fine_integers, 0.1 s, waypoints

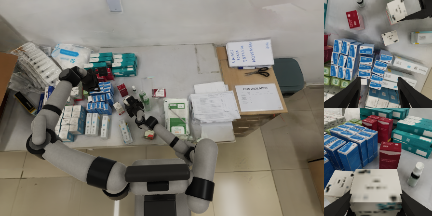R 464 191 123, 74 60 -31, 63 -78 0, 44. L 475 326 298, 8 -25 -97, -95 -30 0, 47. Camera -41 -17 1161, 40 0 -91, -2 -100 -1
46403,19107,12288,-21361,-7610,-15533,4383,47527,32626,29771,23924,-17620,3155,4718

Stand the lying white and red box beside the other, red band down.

48021,20178,10362,-21186,-7220,-16098,3909,47529,32635,29754,23796,-17691,3192,4864
